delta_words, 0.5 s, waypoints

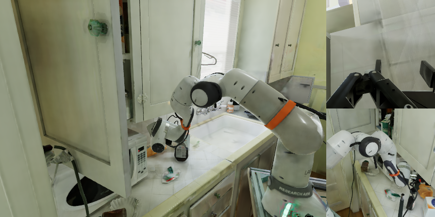R -36 505 1236, -2 -2 100, -26 97 1, 58. Camera 684, 0 30 95, 100 0 0

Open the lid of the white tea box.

R right 51 down 14 away 4 tipnear 6 cw 21 tipleft 2
